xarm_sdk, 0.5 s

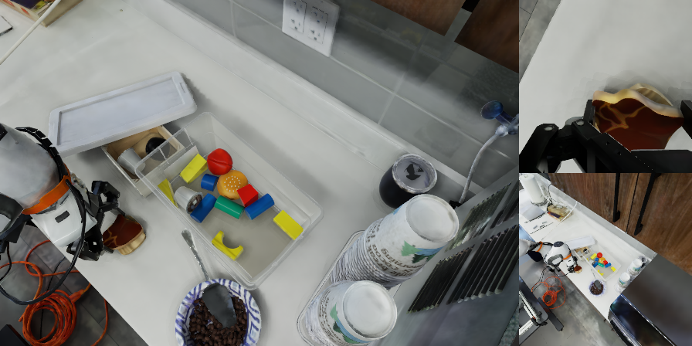R 557 -157 16, 6 -12 -99, 85 53 -1, 77. Camera 577 -527 707, 35 29 -89, 63 -78 0
arm.set_servo_cartesian([556.5, -156.6, 16.0, -179.3, 7.8, 122.1])
arm.set_gripper_position(738)

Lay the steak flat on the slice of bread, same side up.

arm.set_servo_cartesian([562.5, -161.7, 18.8, -180.0, 9.2, 121.3])
arm.set_gripper_position(357)
